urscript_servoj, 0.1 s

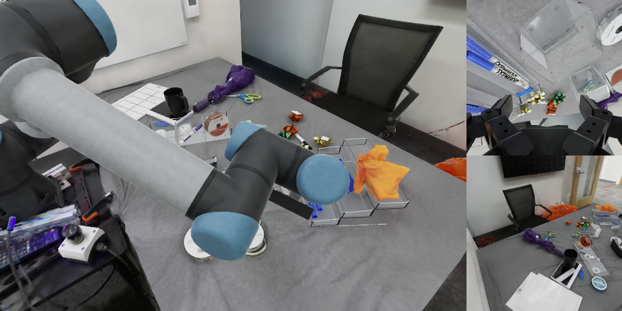R joints -237 -41 67 -97 -48 90, 635 -438 130, 44 56 -70, -51 80 31, 85. Camera 273 -731 613, 39 63 -67, 82 -57 -6
servoj([-4.1441, -0.7158, 1.1637, -1.6976, -0.8333, 1.5680])
rq_move(1)

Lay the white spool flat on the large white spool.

servoj([-4.1403, -0.7411, 1.1930, -1.7375, -0.8398, 1.6264])
